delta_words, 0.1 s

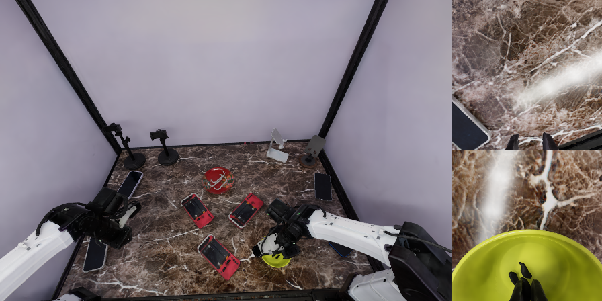R 154 785 226, -25 96 -10, -32 2 95, 7. L -366 695 246, 7 99 15, 92 0 -40, 24. Camera 826, -2 73 68, 100 3 0

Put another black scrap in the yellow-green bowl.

R right 2 down 1 away 2 tipaway 0 close 7 L right 0 open 1
